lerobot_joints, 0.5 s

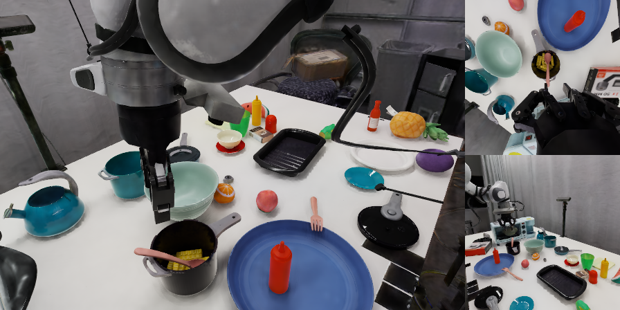R joints 27 36 9 -80 -4 120 -25, 607 418 199, 3 6 -100, -88 48 0, 45. Camera 311 588 487, 56 -63 -53, -76 -65 -3
{"j1.pos": 27.4, "j2.pos": 35.9, "j3.pos": 8.8, "j4.pos": -80.2, "j5.pos": -4.0, "j6.pos": 120.0, "j7.pos": -24.8, "grip.pos": 51}

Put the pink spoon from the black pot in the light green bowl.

{"j1.pos": 28.8, "j2.pos": 44.2, "j3.pos": 8.2, "j4.pos": -68.0, "j5.pos": -4.5, "j6.pos": 116.1, "j7.pos": -23.2, "grip.pos": 52}
